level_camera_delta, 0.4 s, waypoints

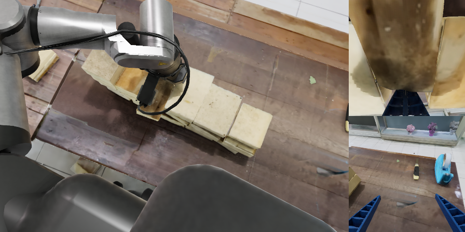R 500 638 -16, 9 57 82, 99 0 -11, 101. L -20 753 316, 5 100 9, -90 1 44, 0. Camera 885, 0 97 25, 100 0 0

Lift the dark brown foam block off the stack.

L497461498500500501514
